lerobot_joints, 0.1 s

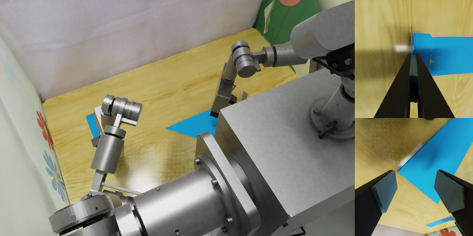R joints 149 -97 9 66 58 -79 21, 394 -91 62, 3 14 -99, -76 65 7, 56. L joints -107 -96 128 -89 5 105 -127, 423 306 37, 14 13 -98, 99 -1 14, 0. Camera -123 306 992, 49 -23 -84, -43 -90 0
{"right_j1.pos": 148.9, "right_j2.pos": -96.7, "right_j3.pos": 8.6, "right_j4.pos": 66.1, "right_j5.pos": 57.9, "right_j6.pos": -79.5, "right_j7.pos": 21.4, "right_grip.pos": 69, "left_j1.pos": -107.2, "left_j2.pos": -95.6, "left_j3.pos": 128.5, "left_j4.pos": -89.5, "left_j5.pos": 4.7, "left_j6.pos": 104.9, "left_j7.pos": -127.2, "left_grip.pos": 0}

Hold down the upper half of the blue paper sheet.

{"right_j1.pos": 148.5, "right_j2.pos": -98.6, "right_j3.pos": 11.8, "right_j4.pos": 63.0, "right_j5.pos": 56.3, "right_j6.pos": -81.7, "right_j7.pos": 22.2, "right_grip.pos": 74, "left_j1.pos": -107.0, "left_j2.pos": -95.7, "left_j3.pos": 128.6, "left_j4.pos": -89.3, "left_j5.pos": 5.0, "left_j6.pos": 105.0, "left_j7.pos": -127.6, "left_grip.pos": 39}
